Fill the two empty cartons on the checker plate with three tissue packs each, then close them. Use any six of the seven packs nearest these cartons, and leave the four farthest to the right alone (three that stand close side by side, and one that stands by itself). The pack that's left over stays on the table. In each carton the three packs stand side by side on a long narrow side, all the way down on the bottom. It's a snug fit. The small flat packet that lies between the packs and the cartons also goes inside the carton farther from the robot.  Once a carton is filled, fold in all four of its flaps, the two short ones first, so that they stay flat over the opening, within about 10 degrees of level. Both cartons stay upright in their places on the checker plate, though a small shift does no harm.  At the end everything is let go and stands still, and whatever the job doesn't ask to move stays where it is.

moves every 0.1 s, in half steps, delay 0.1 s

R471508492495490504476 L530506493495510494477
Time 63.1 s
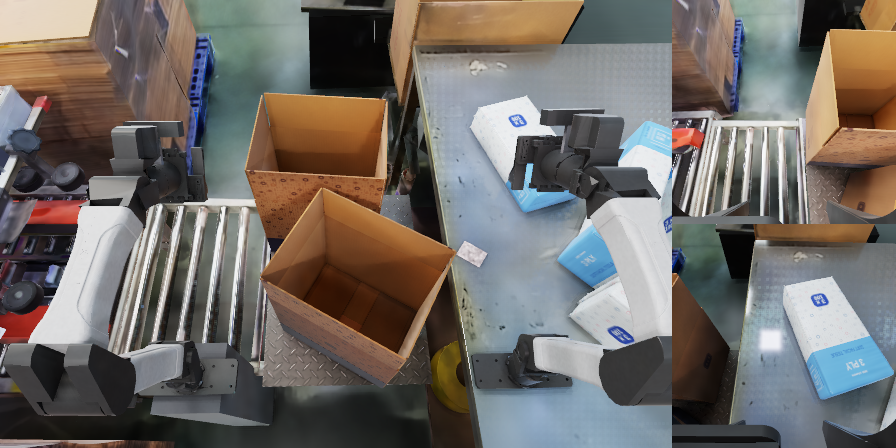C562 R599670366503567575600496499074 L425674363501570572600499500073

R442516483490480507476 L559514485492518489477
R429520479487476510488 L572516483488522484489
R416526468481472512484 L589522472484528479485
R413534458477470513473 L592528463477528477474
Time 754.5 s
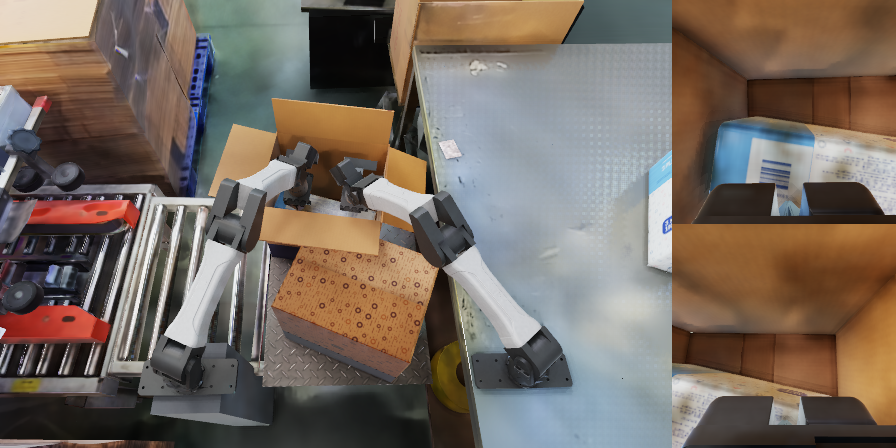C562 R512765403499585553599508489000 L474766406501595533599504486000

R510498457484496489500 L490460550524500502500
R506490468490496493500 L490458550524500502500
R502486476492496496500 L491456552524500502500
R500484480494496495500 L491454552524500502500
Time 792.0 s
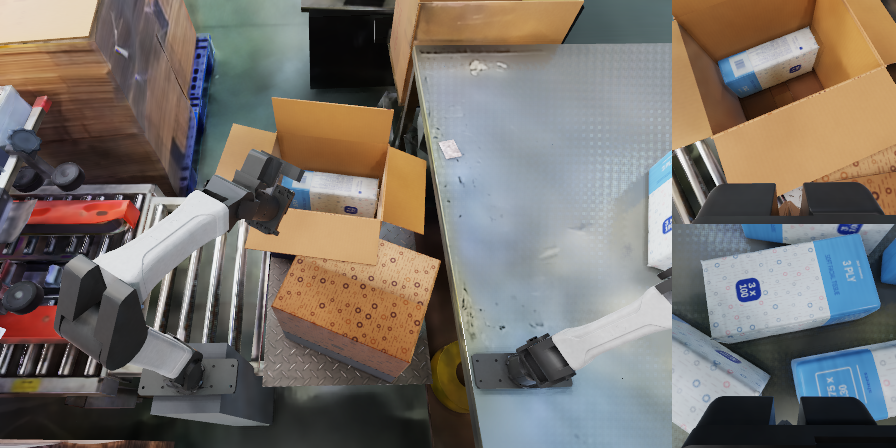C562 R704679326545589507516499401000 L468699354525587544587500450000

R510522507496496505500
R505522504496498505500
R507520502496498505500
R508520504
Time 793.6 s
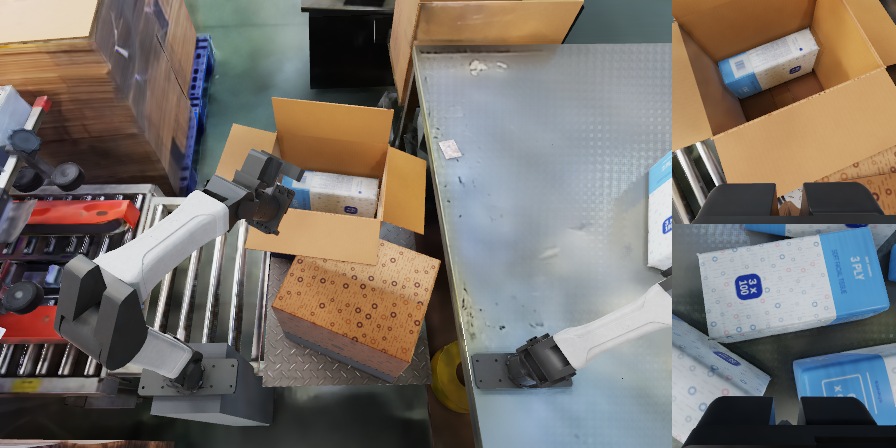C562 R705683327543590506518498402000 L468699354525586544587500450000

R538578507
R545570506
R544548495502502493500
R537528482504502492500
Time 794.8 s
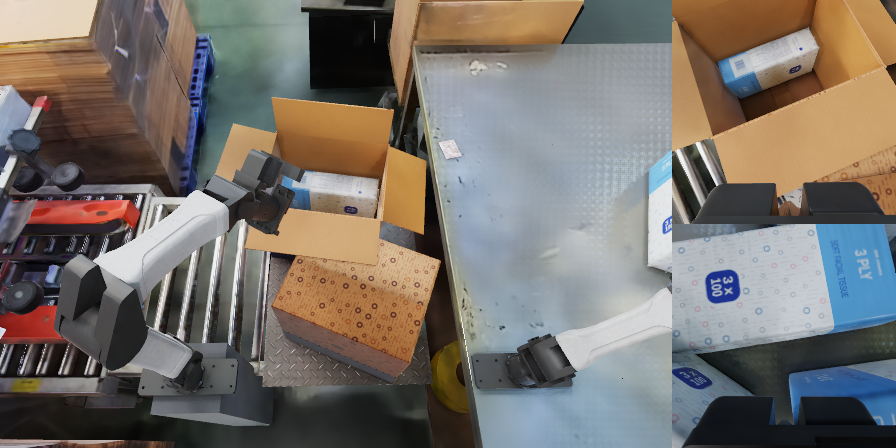C562 R714695320542590508520500402000 L468699354525586544587500450000

R506500448
R491496474
R457476477
R427454473
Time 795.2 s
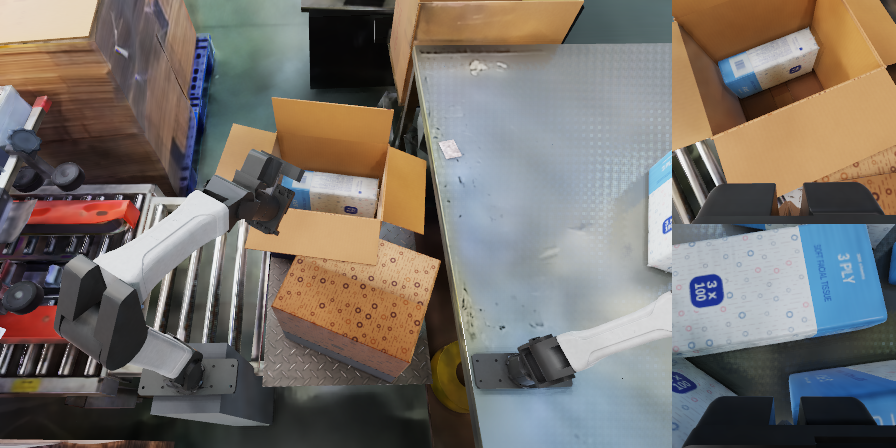C562 R715695317543590508520500402000 L468699354525586544587500450000

R420454470491492504514
R433458478485478506510
R450474487482464509518
R453486491480456513505
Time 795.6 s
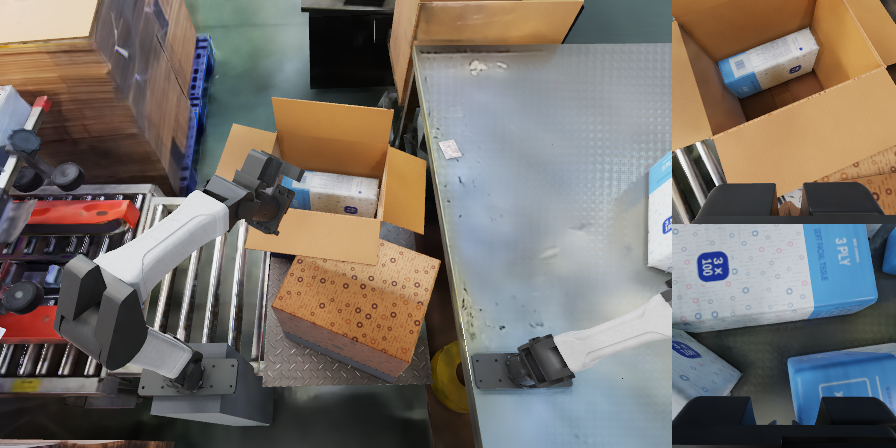C562 R705691314538592507528496404014 L468699354525586544587500450000

R457484490481454514515
R461482492482452513509
R464488495484450515516
R462498496484450519509
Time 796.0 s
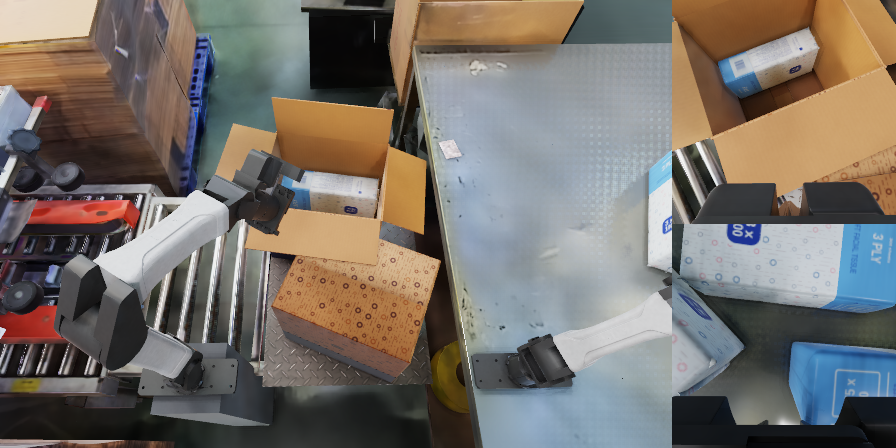C562 R700689313533594506547490412032 L468699354525586544587500450000

R462502496486450521514
R463506498487448522507
R462508499488448524513
R462506503490448523507
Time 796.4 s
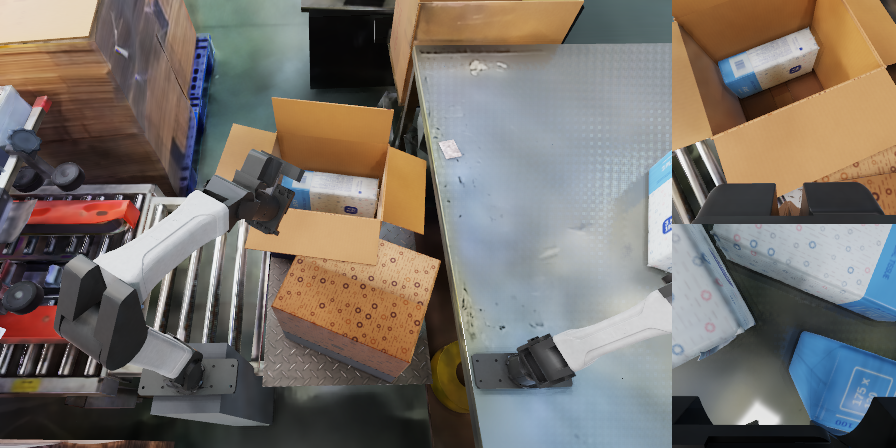C562 R695688312523597504570487429050 L468699354525586544587500450000

R464506505493448523513
R465508507493446523507
R468516507495446524516
R469526509497448525510
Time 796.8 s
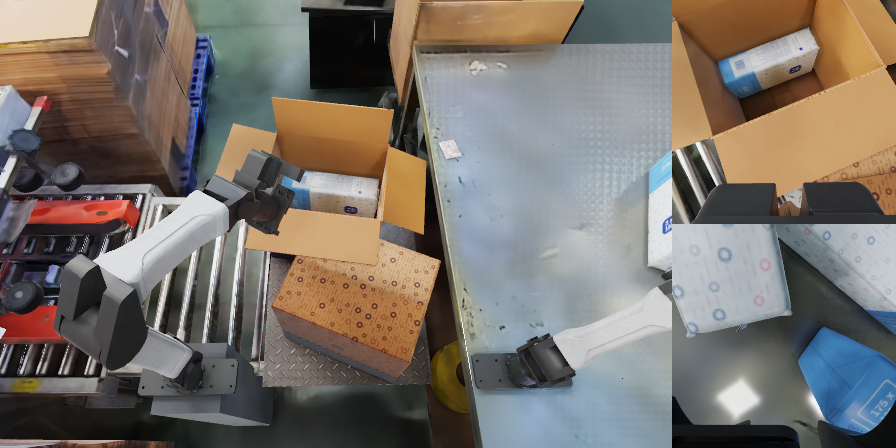C562 R691688312514599503585490448066 L468699354525586544587500450000

R477536510499464518506
R487544510501480514500
R492548509503490510500
R497546510503496508500
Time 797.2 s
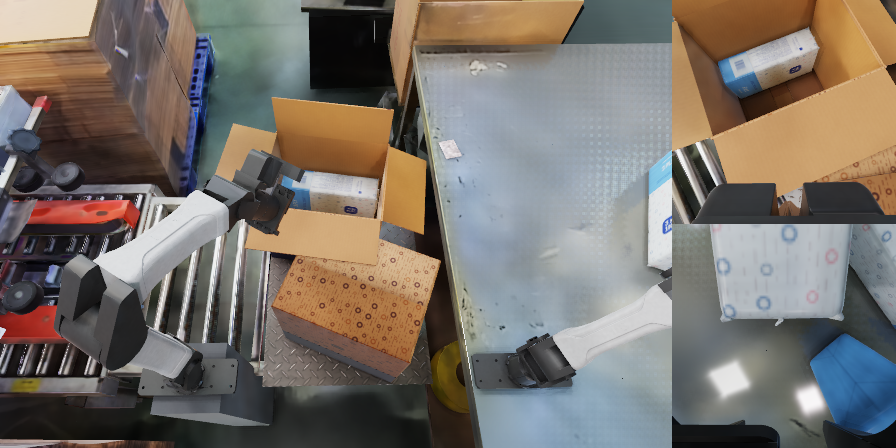C562 R689691312506600502593495463074 L468699354525586544587500450000

R504542512
R508538514506500501500
R508538514507502500500
R508538514507502500500
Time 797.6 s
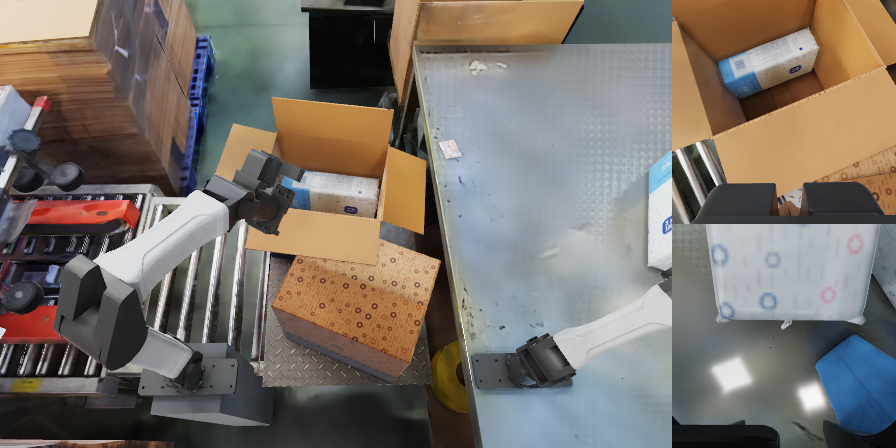C562 R688694312503600501593497464074 L468699354525586544587500450000

R508538514507502500500
R508530514507502500500
R506524515507502500500
R505520514507502500500
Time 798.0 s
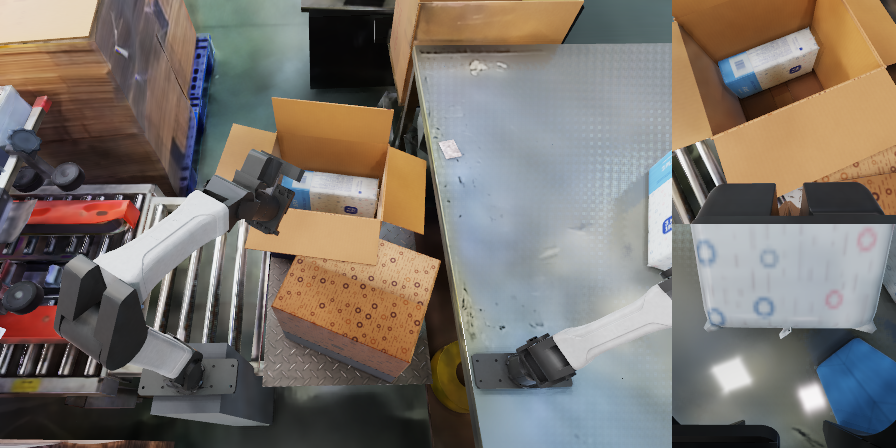C562 R688697312503600501593497464074 L468699354525586544587500450000

R504520512506502501500
R501520512
R501520512
R500518510
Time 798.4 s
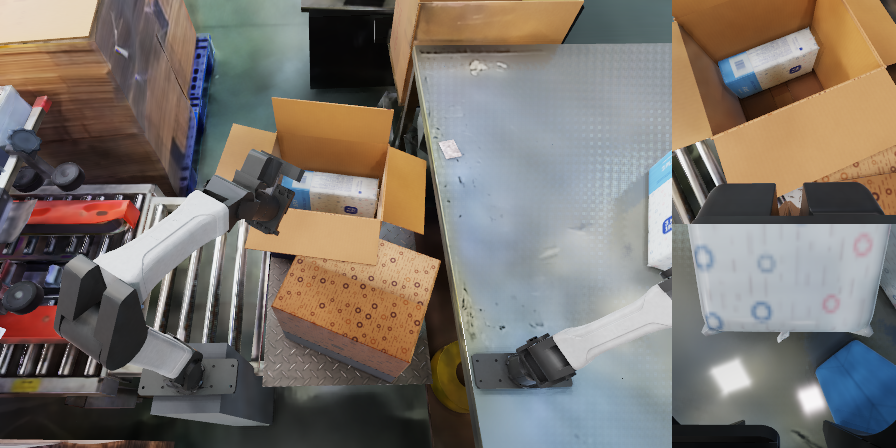C562 R689698313504600502593497464074 L468699354525586544587500450000

R502512509
R501506504
hold
hold
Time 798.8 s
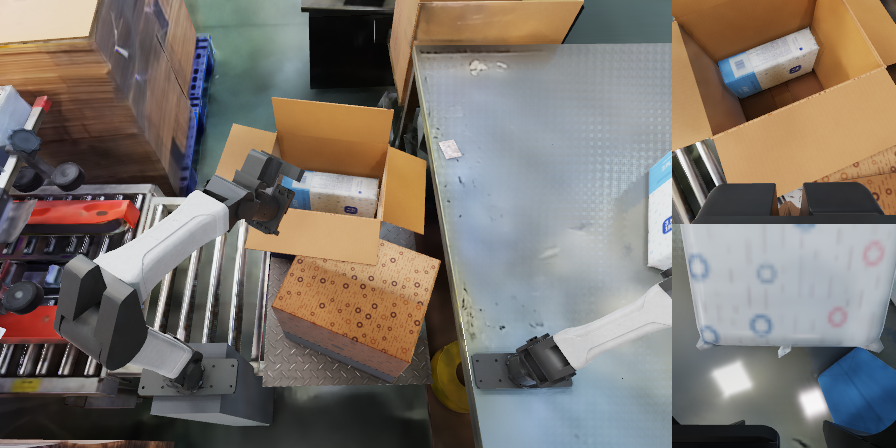C562 R689700314503600504593498465074 L468699354525586544587500450000

hold
hold
R504510512
R511520524
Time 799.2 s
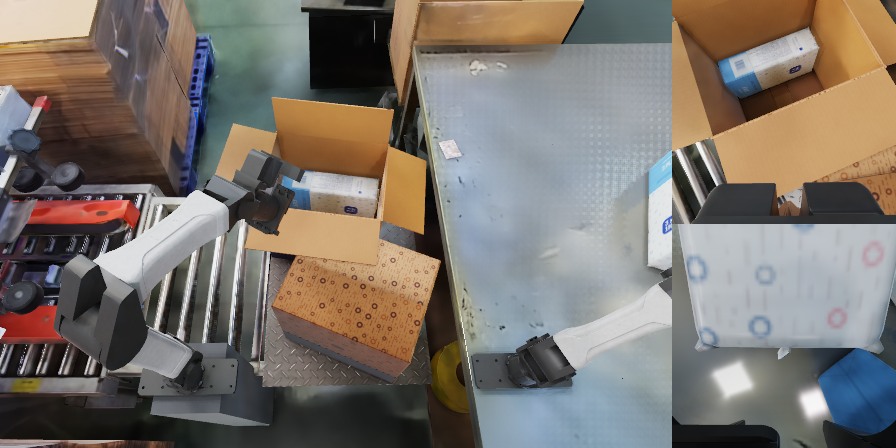C562 R689700314503600504593498464074 L468699354525586544587500450000

R515528534
R521526534
R526512531502500493500
R526496521503500490500
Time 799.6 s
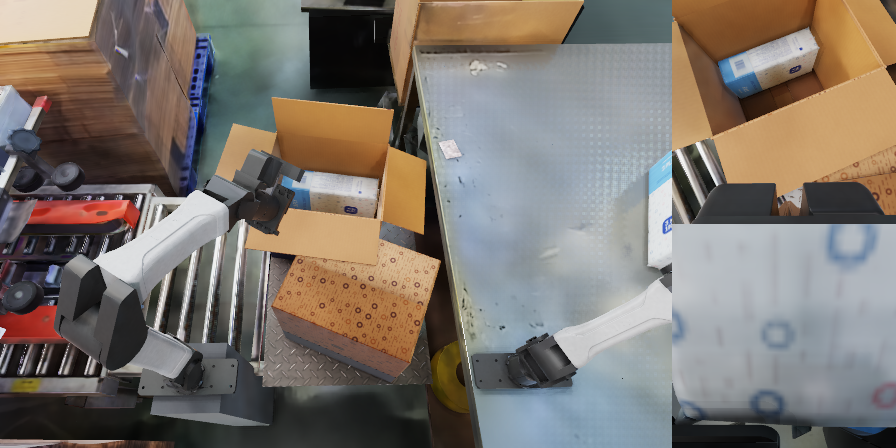C562 R689707319499600502593502465074 L468699354525586544587500450000

R526492518503500490500
R523494517504500492500
R523498517502500493500
R519502518501500494500
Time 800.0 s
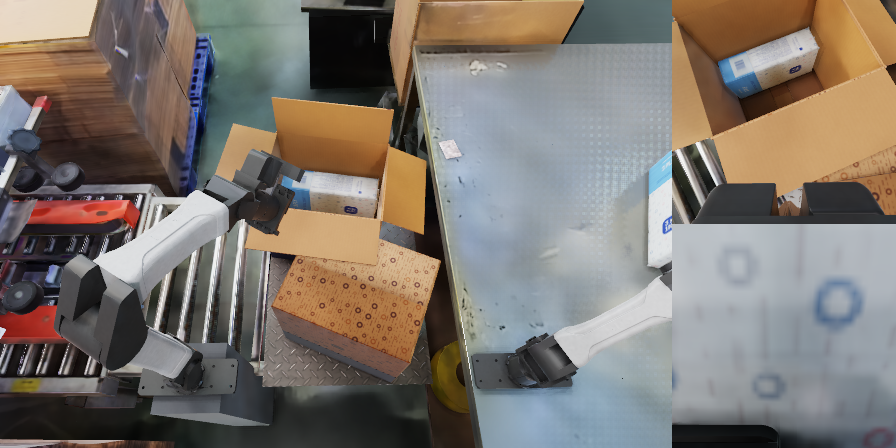C562 R690707321501600503594500465074 L468699354525586544587500450000

R520500520502500493500
R519500518502500493500
R518498514502500493500
R516496511
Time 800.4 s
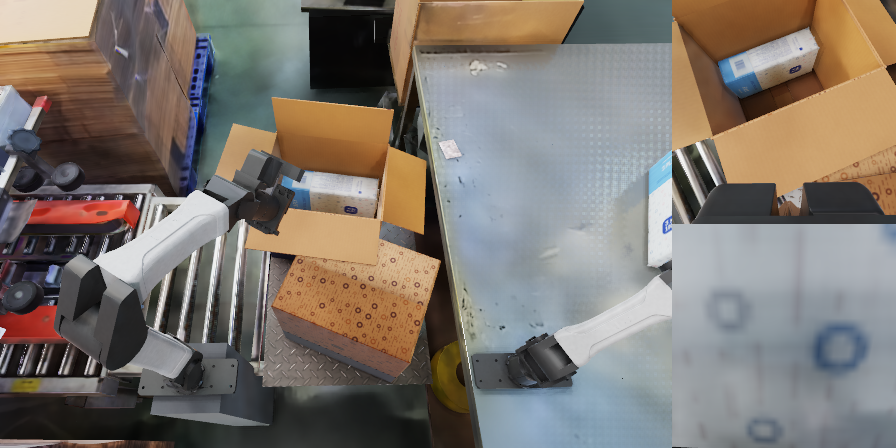C562 R691708322501600503593500464074 L468699354525586544587500450000

R516496511
R516496508
R516496508
R514496509
R513496508
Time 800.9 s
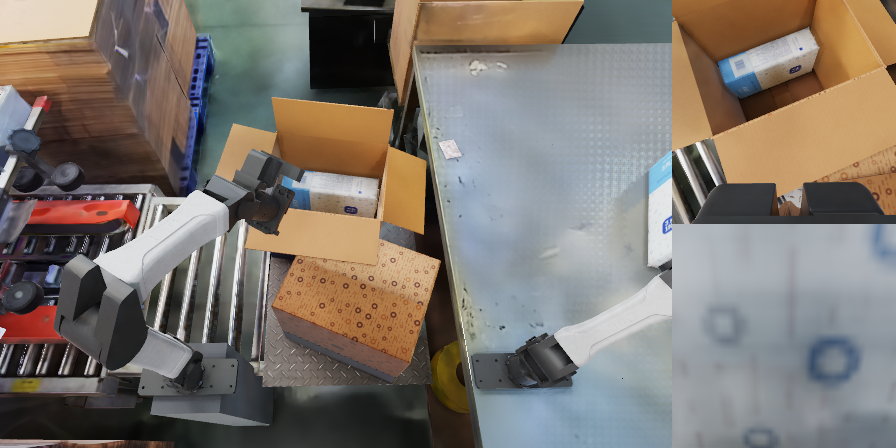C562 R692708323502600504593500464074 L468699354525586544587500450000

R507494502
R504494499
R503496498
R503496498
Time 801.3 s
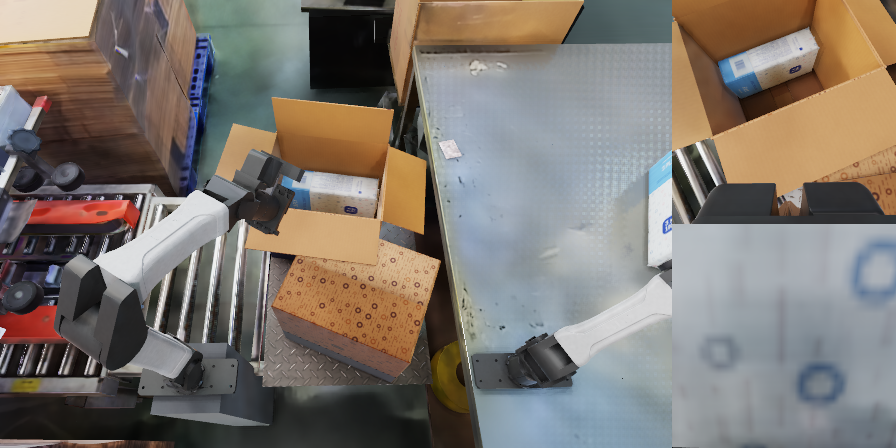C562 R693708324503600504593499464074 L468699354525586544587500450000

R500496497
R500496497
R500498497
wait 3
R499498498500500500466
R499498498500500500466
R499498498500500500480
R499498498500500500488
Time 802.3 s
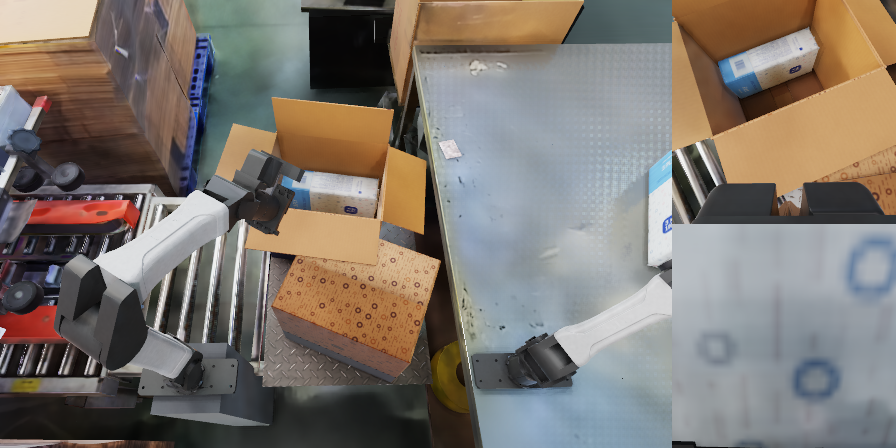C562 R693708324503600504593498464053 L468699354525586544587500450000

R499498498500500500488
R499498498500500500488
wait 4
R501492504503500500490
R503484510504500499490
R493478518508504497490
R483474523510506497490
R461472532512512496490
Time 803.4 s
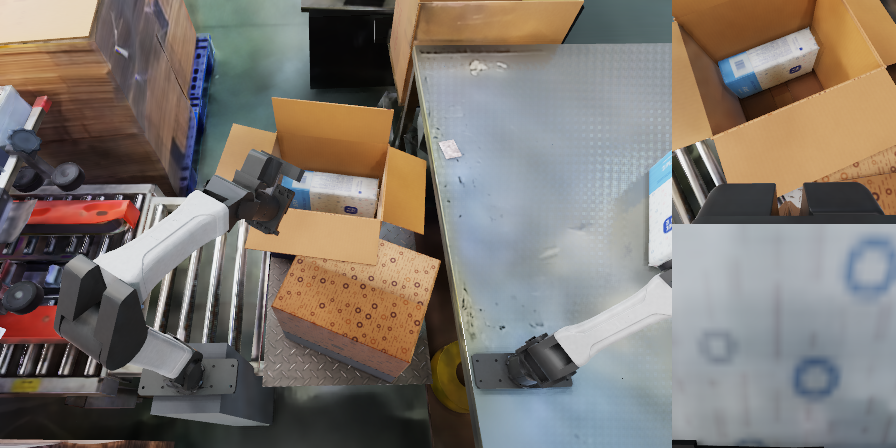C562 R693708324504600504593498464053 L468699354525586544587500450000

R445468539514518495490
R425458547515524494490
R416454551517526492490
R439456542516520491490
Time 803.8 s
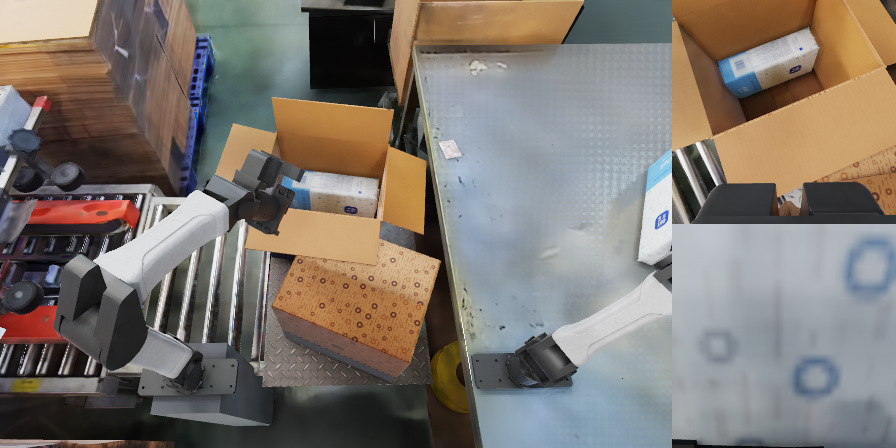C562 R685707327503600505590499457053 L468699354525586544587500450000

R439460539514520489490
R438466537516524488490
R450472530514522489490
R443470531513522490490
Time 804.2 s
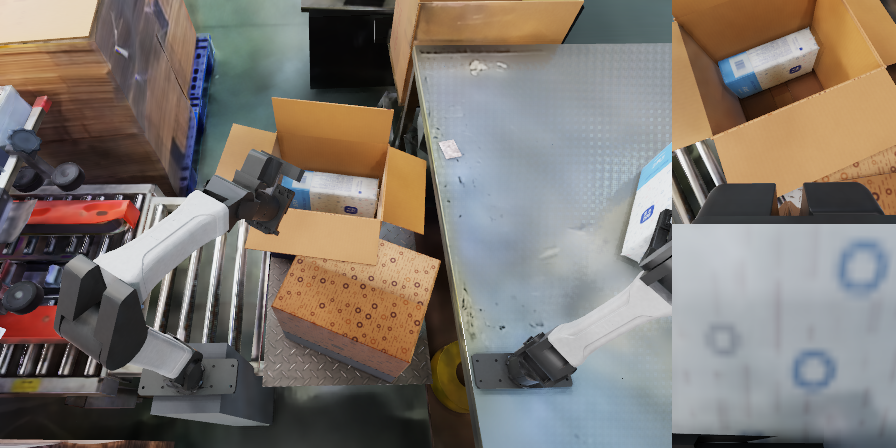C562 R673705331504600506586499449053 L468699354525586544587500450000

R437472533512524489490
R449476526510522490490
R442474526510522490490
R438476527510524490490
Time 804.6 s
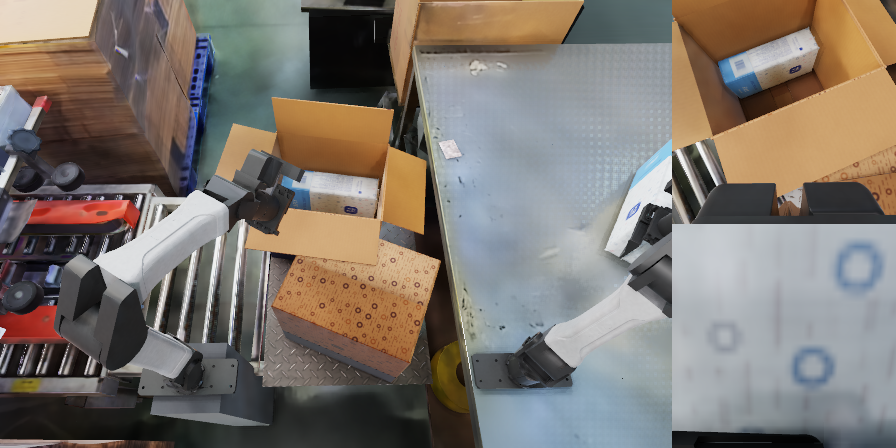C562 R663705335506600507580499440053 L468699354525586544587500450000

R449478521508522491490
R440476523508522491490
R434478525508524491490
R446480518508522491490
